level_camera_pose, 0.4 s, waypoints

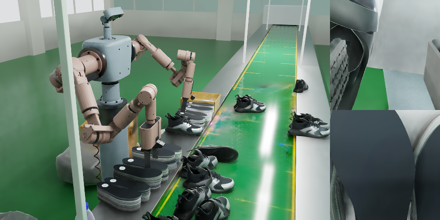R -60 736 1364, 0 100 0, -33 0 -94, 82. L 114 721 1994, -16 98 -9, -10 -11 -99, 44. Camera 890, 0 34 94, 100 0 0
R485684591500600500467500406082 L528680748484598491490489401044

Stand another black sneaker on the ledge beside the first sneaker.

L543684725490586450483449416058
